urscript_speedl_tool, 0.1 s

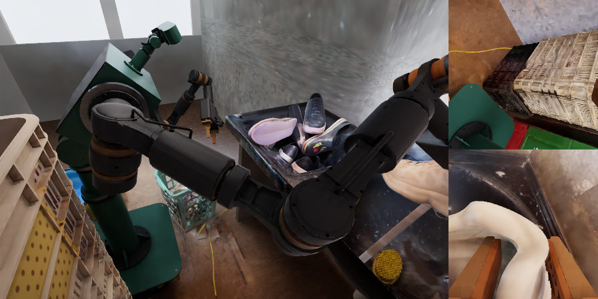R 526 291 293, 76 60 -27, 0 -41 -91, 21. L -54 479 786, 9 60 -79, -24 -76 -60, 72. Camera 499, 0 57 83, 100 0 0

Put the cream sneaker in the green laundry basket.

speedl(in_tool([-0.109, -0.090, -0.185, 0.48, -0.12, -0.23]), a=5) # right
rq_move(255) # right
speedl(in_tool([0.000, 0.000, 0.000, 0.00, 0.00, 0.00]), a=5) # left
rq_move(0) # left
